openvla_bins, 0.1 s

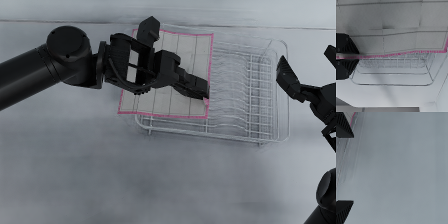R 292 -138 684, -27 -81 53, 96 -23 14, 108. L 87 -47 763, 71 30 64, 70 -16 -70, 9. Camera 847, 9 -31 -95

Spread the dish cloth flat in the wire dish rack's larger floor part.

128 128 128 128 128 128 255 138 134 136 128 126 131 0
